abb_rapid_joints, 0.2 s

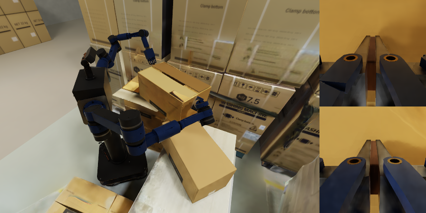R joints 3 22 -71 152 58 46, 615 -256 495, 30 73 -62, -53 -41 -74, 0. L joints -20 2 -98 54 -76 35, 462 322 498, 25 -45 -86, 89 45 2, 0. Camera 195 -957 1150, 18 73 -66, 97 -24 0
T_ROB_R: MoveAbsJ [3.3,22.2,-70.7,151.8,58.4,45.7], vmax, fine, tool0;
T_ROB_R: g_MoveTo 0.0;
T_ROB_L: MoveAbsJ [-20.4,2.1,-97.5,53.7,-75.5,34.6], vmax, fine, tool0;
T_ROB_L: g_MoveTo 0.0;

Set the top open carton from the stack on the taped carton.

T_ROB_R: MoveAbsJ [3.2,21.4,-70.9,151.9,58.9,45.1], vmax, fine, tool0;
T_ROB_L: MoveAbsJ [-20.3,3.0,-97.2,53.4,-74.6,34.7], vmax, fine, tool0;
